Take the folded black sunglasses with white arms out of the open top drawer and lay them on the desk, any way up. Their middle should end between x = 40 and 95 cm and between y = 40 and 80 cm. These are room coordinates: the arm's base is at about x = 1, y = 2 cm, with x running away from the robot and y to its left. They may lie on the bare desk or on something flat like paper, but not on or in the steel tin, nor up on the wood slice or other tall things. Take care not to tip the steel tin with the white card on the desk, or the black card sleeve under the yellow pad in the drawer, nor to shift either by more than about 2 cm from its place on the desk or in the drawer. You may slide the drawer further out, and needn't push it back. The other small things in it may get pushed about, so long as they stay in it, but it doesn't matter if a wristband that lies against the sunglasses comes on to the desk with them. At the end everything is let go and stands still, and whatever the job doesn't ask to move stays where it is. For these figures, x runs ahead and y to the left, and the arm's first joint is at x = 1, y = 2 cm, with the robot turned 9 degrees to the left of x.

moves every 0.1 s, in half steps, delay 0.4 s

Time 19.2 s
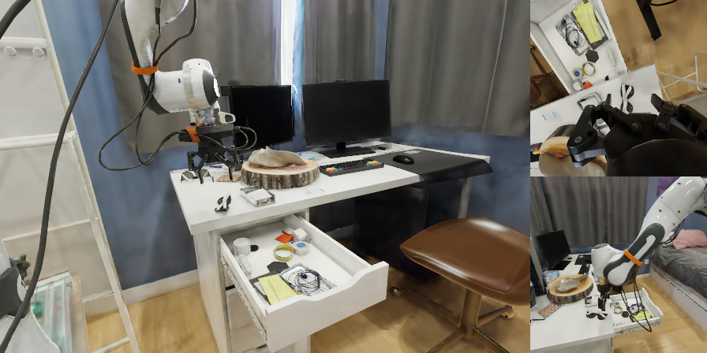C516 R458562447507600500400507495087e448430349

hold
hold
hold
hold
hold
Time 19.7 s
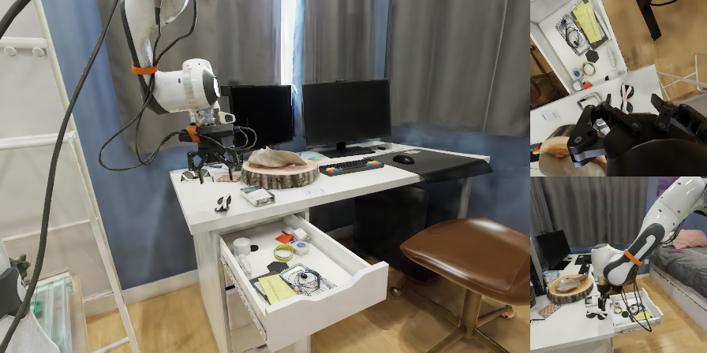C516 R458562447507600500400507495087e448430349

hold
hold
hold
hold
hold
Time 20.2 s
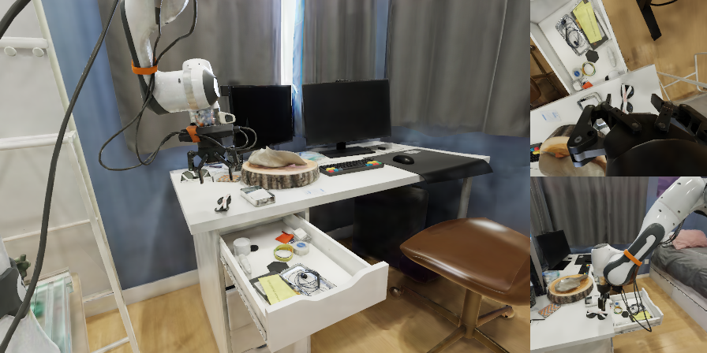C516 R458562447507600500400507495087e448430349

done
